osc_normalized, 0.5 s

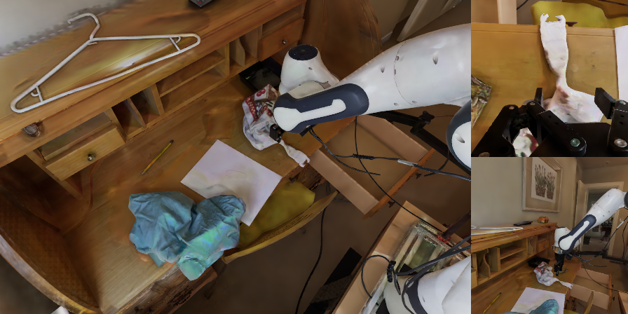R 567 -169 264, 0 -4 -100, 9 100 -4, 67. Camera 308 364 1054, 35 -38 -86, -74 -67 0

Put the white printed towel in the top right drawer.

[-0.005, -0.016, -0.308, 0.004, 0.005, -0.003, -0.59]
